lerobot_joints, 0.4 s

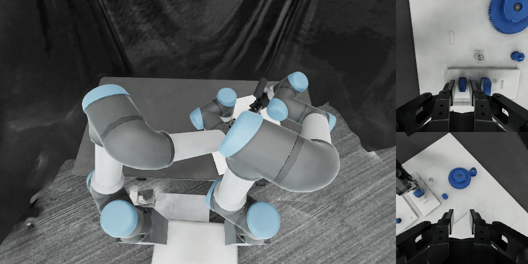R joints -211 -83 120 -124 -64 -98, 511 -277 121, 18 41 -90, 91 -41 0, 25. L joints -235 -66 109 -133 -90 -71, 428 -136 38, -1 0 -100, 27 -96 0, 23. Camera -92 -42 1046, 46 2 -89, 1 -100 -2
{"right_j1.pos": -211.3, "right_j2.pos": -83.2, "right_j3.pos": 120.3, "right_j4.pos": -123.7, "right_j5.pos": -63.9, "right_j6.pos": -98.1, "right_grip.pos": 29, "left_j1.pos": -235.2, "left_j2.pos": -65.9, "left_j3.pos": 108.6, "left_j4.pos": -132.7, "left_j5.pos": -90.4, "left_j6.pos": -71.2, "left_grip.pos": 27}

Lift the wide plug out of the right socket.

{"right_j1.pos": -211.3, "right_j2.pos": -83.2, "right_j3.pos": 120.3, "right_j4.pos": -123.7, "right_j5.pos": -63.9, "right_j6.pos": -98.1, "right_grip.pos": 29, "left_j1.pos": -235.3, "left_j2.pos": -66.9, "left_j3.pos": 108.1, "left_j4.pos": -131.2, "left_j5.pos": -90.3, "left_j6.pos": -71.2, "left_grip.pos": 32}
